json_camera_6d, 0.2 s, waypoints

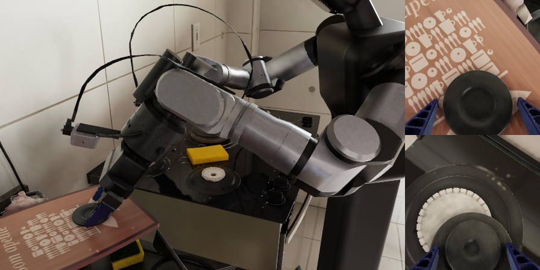R -158 44 1128, -56 81 17, -30 -39 87, 64. L -202 134 660, -66 71 24, -9 -40 91, 80. Camera 521, -1 -92 -40
{"right": {"position": [-0.158, 0.044, 1.128], "rotation": [-0.775, -0.438, -0.456, -0.296, -0.385, 0.874], "gripper": 0.064}, "left": {"position": [-0.202, 0.134, 0.660], "rotation": [-0.742, -0.582, -0.333, -0.094, -0.401, 0.911], "gripper": 0.080}}

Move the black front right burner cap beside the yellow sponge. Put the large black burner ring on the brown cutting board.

{"right": {"position": [-0.158, 0.044, 1.128], "rotation": [-0.776, -0.437, -0.455, -0.296, -0.385, 0.874], "gripper": 0.065}, "left": {"position": [-0.202, 0.134, 0.660], "rotation": [-0.741, -0.580, -0.338, -0.102, -0.401, 0.911], "gripper": 0.082}}
